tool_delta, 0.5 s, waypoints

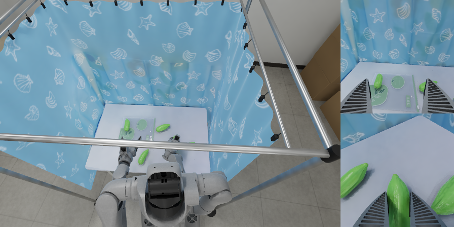R 15 1369 623, 13 77 63, 88 21 -43, 49. L -292 1109 524, -1 43 90, 100 -2 2, 119. Camera 1417, -2 84 55, 100 2 0

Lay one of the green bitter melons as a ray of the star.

R573490518499508490494
